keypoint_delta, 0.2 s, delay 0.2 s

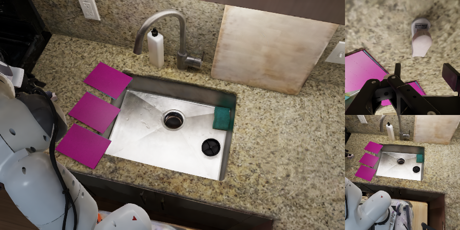R -504 953 600, 40 88 26, -55 1 83, 60. Camera 1023, 0 89 46, 100 0 0

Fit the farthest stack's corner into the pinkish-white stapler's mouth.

R500528502496502505500501497
